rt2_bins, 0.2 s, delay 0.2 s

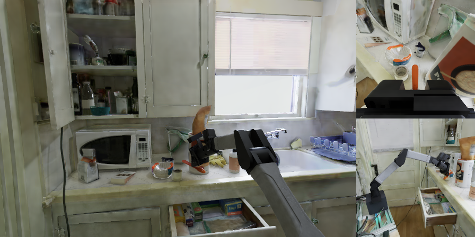R 642 -145 88, 85 15 -50, 26 -95 16, 12. Camera -98 402 449, 85 -51 -11, -52 -85 -1

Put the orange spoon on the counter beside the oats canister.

0 137 128 117 128 128 128 255
